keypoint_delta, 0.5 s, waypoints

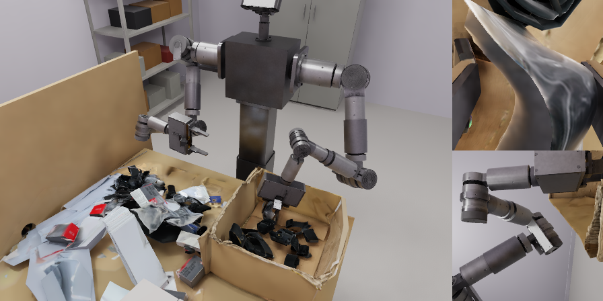R -81 672 1024, 85 8 -51, -8 100 4, 80. L 164 877 874, -27 96 3, -96 -27 10, 42. Camera 957, 0 56 83, 100 0 0

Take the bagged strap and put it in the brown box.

R500500500500500500500500500 L500500500487496501513504499
